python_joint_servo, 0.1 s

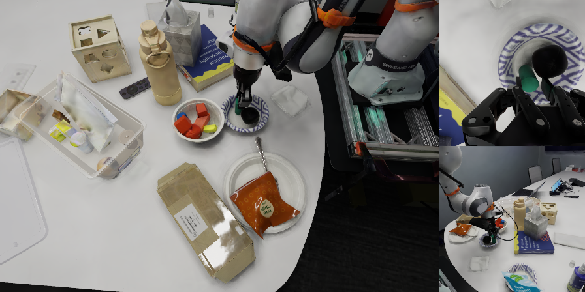R joints 25 12 -8 -153 6 168 3, 411 112 63, 5 0 -100, -12 99 0, 38. Camera 440 581 666, 4 -45 -89, -100 -8 0
arm.servo_j([0.436, 0.212, -0.144, -2.667, 0.108, 2.940, 0.053])
arm.gripper.move(0.038)

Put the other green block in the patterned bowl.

arm.servo_j([0.471, 0.040, -0.200, -2.688, 0.007, 2.791, 0.125])
arm.gripper.move(0.053)
